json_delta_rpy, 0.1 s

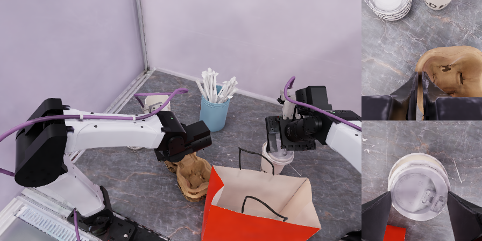R 396 -111 142, 47 26 -85, 47 -88 0, 77. L 254 225 124, 54 54 -65, 75 -66 7, 6. Camera -119 -2 733, 61 27 -74, 41 -91 0

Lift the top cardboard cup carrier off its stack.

{"right": {"grip": 0.86}, "left": {"rotation": {"roll": 0.2, "pitch": 0.2, "yaw": -0.1}, "grip": 0.00}}
